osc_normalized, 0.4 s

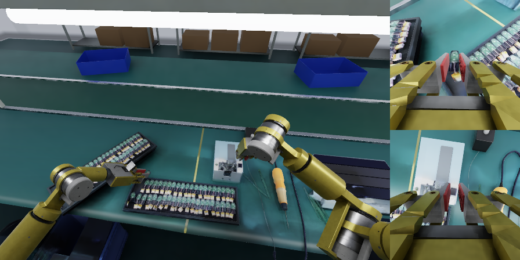R 560 -203 152, 42 1 -91, 1 -100 -1, 15. L 541 235 70, 52 -41 -75, -70 -71 -9, 19. Base. Camera 60 1 781, 73 0 -68, -1 -100 -1

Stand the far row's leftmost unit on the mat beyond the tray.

[0.000, 0.000, 0.000, 0.000, 0.000, 0.000, 0.59, 0.315, -0.176, 0.110, -0.005, -0.010, -0.223, 0.60, 0.000, 0.000, -0.010]
